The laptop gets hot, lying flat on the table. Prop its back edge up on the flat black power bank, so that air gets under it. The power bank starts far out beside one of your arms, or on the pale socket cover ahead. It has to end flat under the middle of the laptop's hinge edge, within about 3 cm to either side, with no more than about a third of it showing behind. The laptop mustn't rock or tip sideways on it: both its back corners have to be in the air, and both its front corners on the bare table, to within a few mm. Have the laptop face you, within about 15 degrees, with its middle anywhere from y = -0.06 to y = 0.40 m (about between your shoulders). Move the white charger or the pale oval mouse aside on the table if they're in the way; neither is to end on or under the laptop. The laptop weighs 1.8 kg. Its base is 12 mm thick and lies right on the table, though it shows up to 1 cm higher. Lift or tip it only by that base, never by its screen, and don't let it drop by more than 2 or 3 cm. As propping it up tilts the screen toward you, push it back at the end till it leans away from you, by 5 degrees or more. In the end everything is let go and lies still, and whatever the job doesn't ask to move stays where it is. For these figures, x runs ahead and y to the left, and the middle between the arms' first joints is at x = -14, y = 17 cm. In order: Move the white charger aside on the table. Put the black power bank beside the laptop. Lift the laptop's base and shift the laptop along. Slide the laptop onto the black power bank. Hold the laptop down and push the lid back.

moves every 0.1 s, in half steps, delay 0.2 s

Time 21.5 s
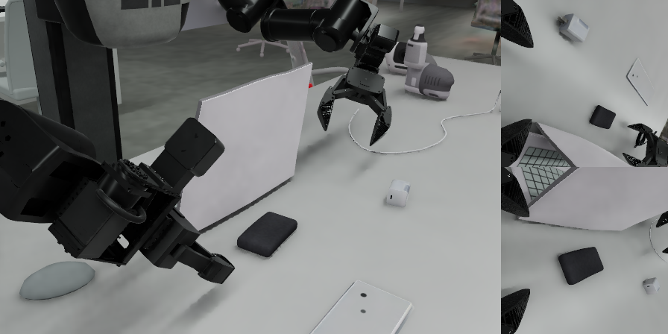C526 R486602397535561571569535436093e394532393 L549595477472563428405473513093e496542569

R477498506509516505500e464490501 L473504512502488509500
R475498508508516506500e460488502 L474504509502488509500
R475498508506516508500 L474502509501488510500
R478498511508516506500 L472502507501488510500
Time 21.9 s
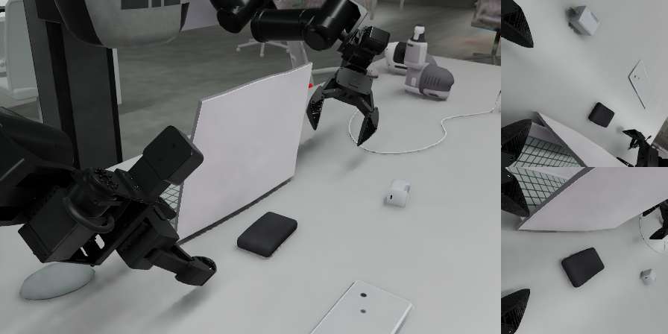C526 R481602398540558571560542432093e388531394 L544596479474563426406467505093e490542570

R478498511508518506500 L474504509502486509500
R479498512506518508500 L472504507502486509500
R480496514506518508500 L472504507502486509500
R482496515506520508500 L473504505502486509500
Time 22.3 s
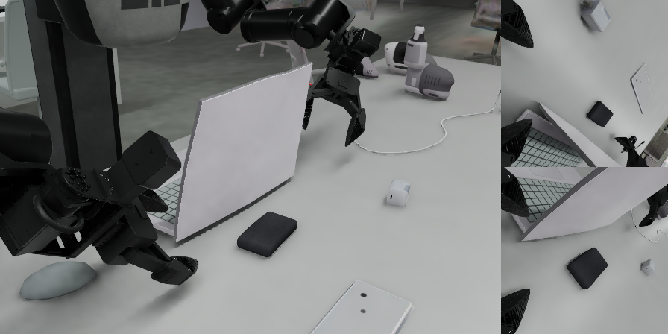C526 R477602401546556568548549427093e381530396 L539597481477562425408461496093e483543571

R482498515506520508500 L473502505502486509500
R482498515506520508500 L473504505503484510500
R484498516505522506500 L473504505503484510500
R485498520506522508500 L473504502503484510500
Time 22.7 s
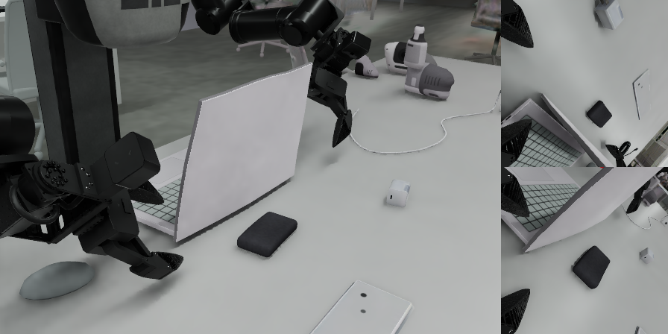C526 R474601404554556563533555423093e373530401 L532597482481562424412454485093e475544570

R487498522505522509500 L474506503503482510500
R491496520505524509500 L473506502503482510500
R491496523505524509500 L472506500505482512500e468500496
R492498522505524509500 L473504496506482511500e471500493
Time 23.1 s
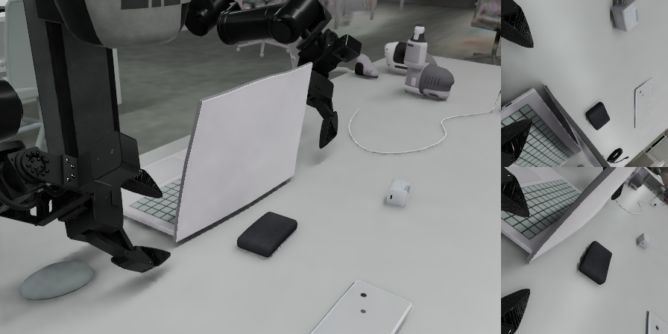C526 R472601408560558555515559421093e367531409 L527599482485563424419448473093e468545568

R494498521505526509500 L475504498505482509500
R495498522505526509500 L472504495503482510500
R497498521505524509500 L474506493505482512500
R500496513503516503500 L485502494504488507500
